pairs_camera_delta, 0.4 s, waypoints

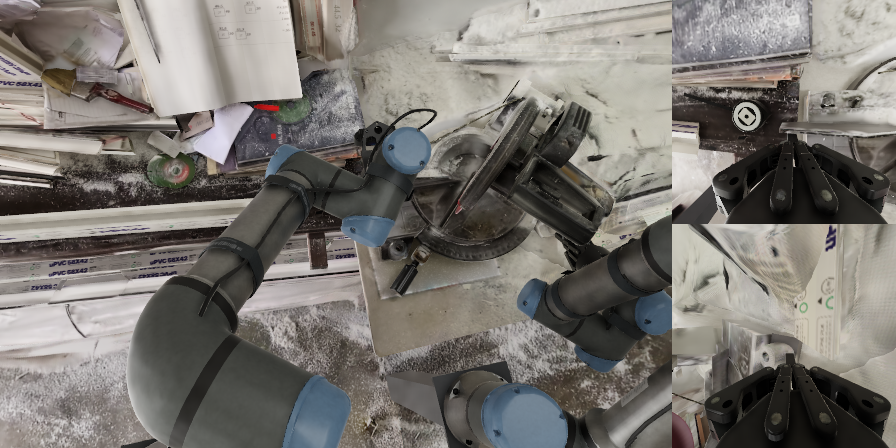R 534 28 1120, -14 -44 89, 25 85 46, 0. L 66 -70 1041, -16 15 98, 98 -13 18, 1. Camera 1023, 5 -27 -96

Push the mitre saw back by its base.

R: position x=-4 y=-5 z=-3 rotation rx=+0.6 ry=+0.1 rz=+0.1 | L: position x=-4 y=-10 z=+3 rotation rx=+0.1 ry=-0.1 rz=-0.1 grip=-1
